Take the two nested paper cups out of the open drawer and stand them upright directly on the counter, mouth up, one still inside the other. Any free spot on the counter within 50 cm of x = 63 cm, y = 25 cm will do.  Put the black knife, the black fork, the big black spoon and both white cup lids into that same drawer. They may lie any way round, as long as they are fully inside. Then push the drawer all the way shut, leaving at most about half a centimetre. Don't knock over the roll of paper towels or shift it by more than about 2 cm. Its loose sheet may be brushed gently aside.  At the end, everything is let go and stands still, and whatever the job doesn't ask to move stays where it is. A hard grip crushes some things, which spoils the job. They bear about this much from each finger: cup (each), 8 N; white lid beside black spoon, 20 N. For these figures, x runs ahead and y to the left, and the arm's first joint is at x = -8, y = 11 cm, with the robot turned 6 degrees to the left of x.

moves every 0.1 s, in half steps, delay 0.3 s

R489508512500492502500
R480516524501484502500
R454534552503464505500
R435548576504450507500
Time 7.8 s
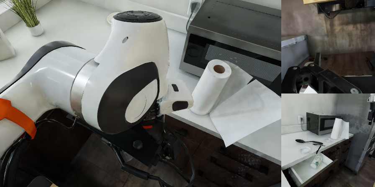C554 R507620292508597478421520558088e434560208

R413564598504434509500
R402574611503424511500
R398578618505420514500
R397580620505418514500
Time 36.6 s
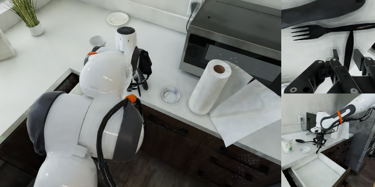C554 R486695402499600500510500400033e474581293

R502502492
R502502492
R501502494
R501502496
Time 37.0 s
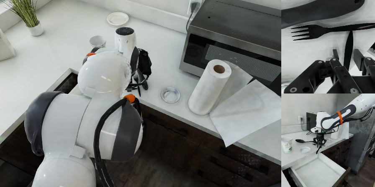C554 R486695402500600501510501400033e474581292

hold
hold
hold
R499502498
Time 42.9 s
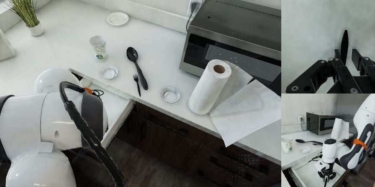C554 R427730363500600497510497400027e456578293

R495500511
hold
hold
hold
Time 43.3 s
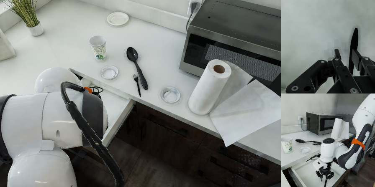C554 R425729367500600500510500400027e456579294

R503498497
R503498497
R503498497
R501498496
R501498496
R501498496
R501498496
R501470496
R501442496
R501404496500506500500
R502372490498514500500
R504340484500528502500
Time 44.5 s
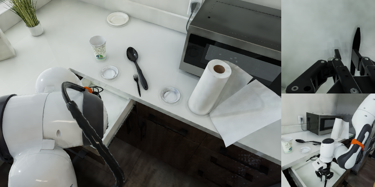C554 R425729368500600500510500400027e456579294

R507322479500542502500
R522332485501548502527
R534348494501550502527
R563382518501552502523
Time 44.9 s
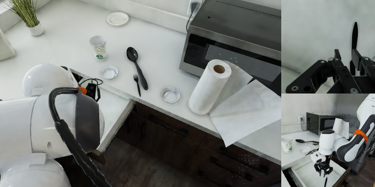C554 R425712371499600502501502400027e456572286

R585408540499556504513
R606436570499558504500
R619454594500558506500
R621466609500556508500
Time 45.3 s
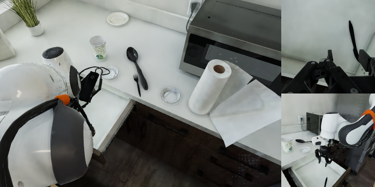C554 R431690375500600506475505403052e455563273

R621476617499556510500
R617482623499556510500
R616484627499556510500
R615482630499554510500
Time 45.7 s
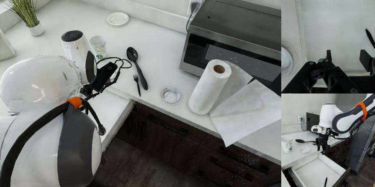C554 R450681387502600509448509415054e459564274

R615480632499554510500
R616480635499554510500
R618480635501556511500
R608484628501550511500
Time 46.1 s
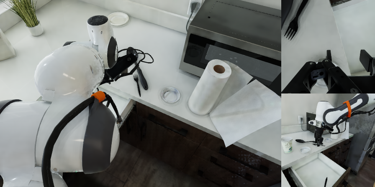C554 R470676404503599511426510434054e464571284

R599488622501546511500
R570494598501534511500
R548498578501526511500
R522504553501514511500
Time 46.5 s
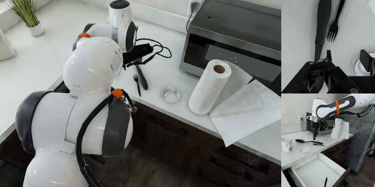C554 R490672420506599511410510457054e469583295

R506504534500508508500
R497502520500504508500
R493500513498502508500
R492500508499500506500
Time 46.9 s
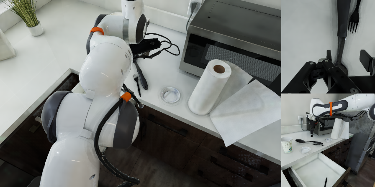C554 R498671430506599512406509469054e472595303

R492500506499500506500
R495502505
hold
hold
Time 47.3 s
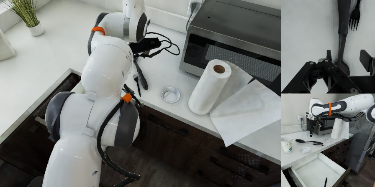C554 R498671431504599512405508470054e473598305

hold
hold
hold
hold
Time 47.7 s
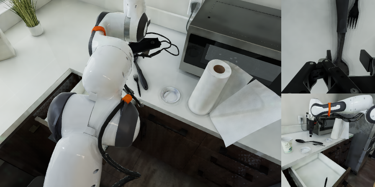C554 R497671432503599511405506471054e473600306

hold
R500518500
R500540500500502502500
R499566504
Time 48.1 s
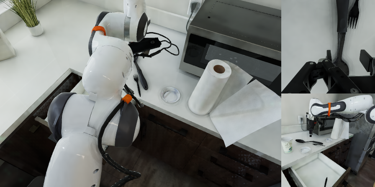C554 R497671432503599512405506470054e473600306

R499584506502506500500
R501586513504504499500
R501584513504504499500
R501566511504504499500
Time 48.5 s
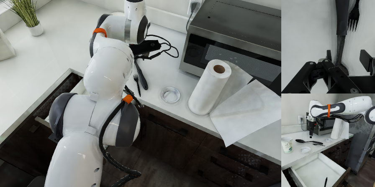C554 R497676431502599510405505470054e473602307

R501550511504504499500
R500534508504504499500
R500522508504504499500
R500514508504504499460
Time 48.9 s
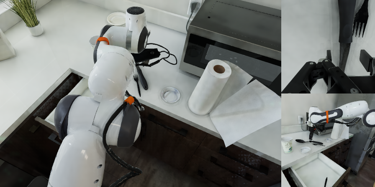C554 R497688432502600510405505470054e473606309

R502508509504504499460
R502506509505504497460
R502504509505504497460
R502504509505504497470
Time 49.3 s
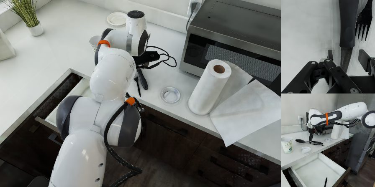C554 R497692432501600509405504470045e473608309

R502504509504504499481
R500504506504504499482
R501504504502504499482
R500504500502504499482
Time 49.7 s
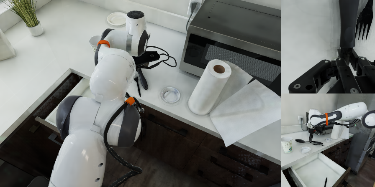C554 R497692433502599510405505470018e473608309

R500504498
R500504494
R500504492
R498504491
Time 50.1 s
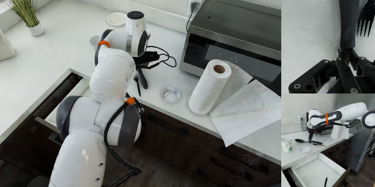C554 R498692434502599512404506472017e473608309

R499504489
R499504489
R499504489
R499504489
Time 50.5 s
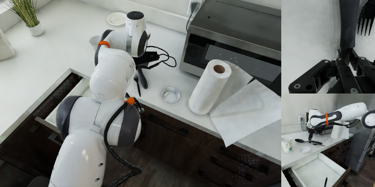C554 R498692435502599513404506472017e473608309

R498504491
R500504492
R499478489
R499450487
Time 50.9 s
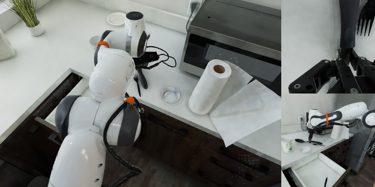C554 R498692434503599513404507472017e473607309

R498408483
R499366481
R489350477
R481352470
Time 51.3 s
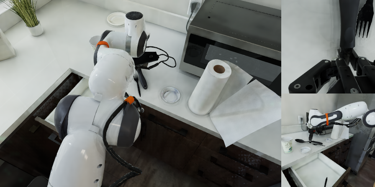C554 R497691433503599512404506472017e473605308

R452390453499496504490
R427426436499492504490
R392462413499490504490
R371480397501488502490
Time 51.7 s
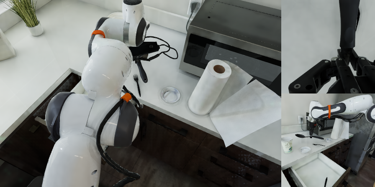C554 R496674431504599512404507472017e472597304

R358488384502488500490
R354486376502488500490
R357484373504488499490
R360482376506488500490
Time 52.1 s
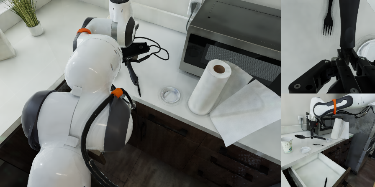C554 R482671420502599510406505467017e468583296

R365482381506488500490
R368480386506488500490
R391480408508490500490
R410480432508492500490
